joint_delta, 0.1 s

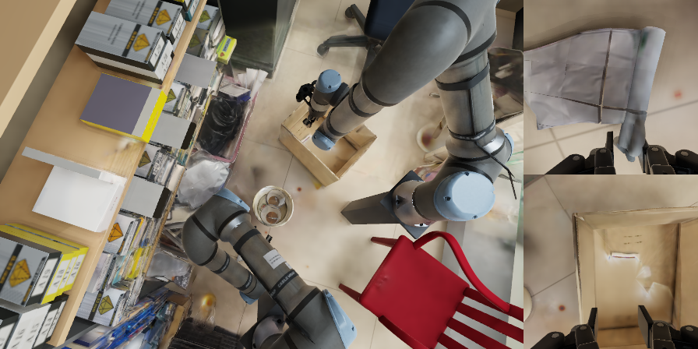R joints -80 -139 -125 -8 90 8, 468 -358 377, -3 -1 -100, 3 -100 1, 45. L joints -88 -201 -115 39 90 -13, 192 178 54, -11 0 -99, 25 -97 -3, 25. Camera 280 116 1410, 15 -14 -98, -67 -74 0

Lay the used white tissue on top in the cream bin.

R500500500500500500501 L347641355481563432475
